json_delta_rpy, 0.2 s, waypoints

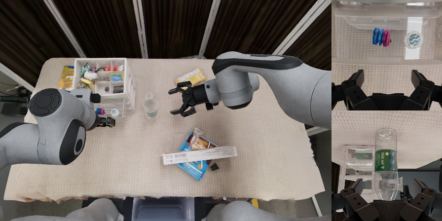R 460 -18 152, -12 90 -42, -99 -13 0, 85. L 344 260 165, 14 0 -99, 7 -100 0, 80. Camera 150 -12 841, 37 2 -93, 5 -100 0

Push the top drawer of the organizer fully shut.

{"right": {"rotation": {"roll": 0.3, "pitch": -0.3, "yaw": 0.1}}, "left": {"position": {"x": 54.9, "y": 5.1, "z": -3.5}, "rotation": {"roll": 0.5, "pitch": -13.0, "yaw": -0.6}}}
